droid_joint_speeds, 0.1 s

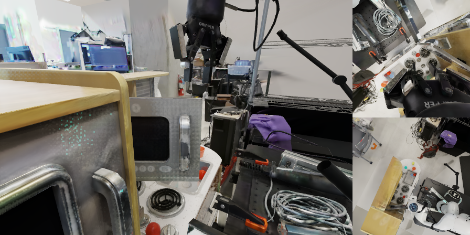R joints 23 -18 -12 -144 5 129 40, 430 105 502, 1 16 -99, 53 83 14, 46. Camera 283 470 537, 46 -84 -30, -88 -48 0

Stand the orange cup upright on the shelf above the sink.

[-0.12, 0.15, -0.08, 0.02, -0.15, 0.06, -0.19, 0.47]
